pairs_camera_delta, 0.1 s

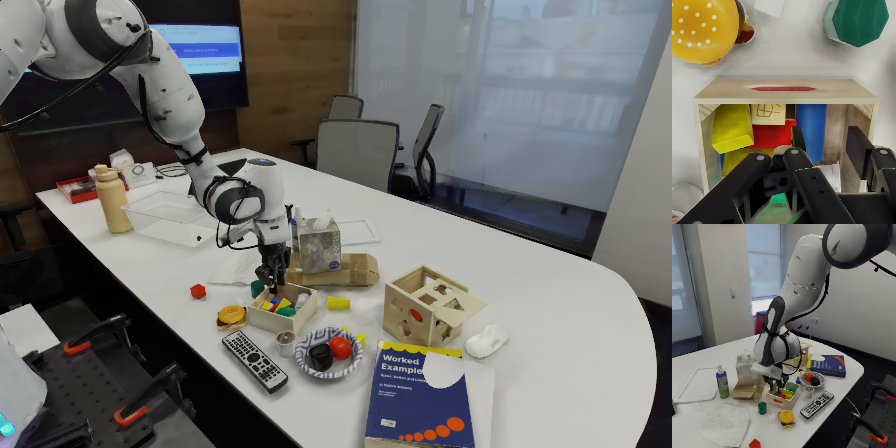R -159 166 1010, 2 90 44, 40 -41 82, 36. Camera 659, -1 -90 -43

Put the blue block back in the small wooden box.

position x=-5 y=-53 z=-32 rotation rx=-0.6 ry=-0.3 rz=+0.4 grip=-1
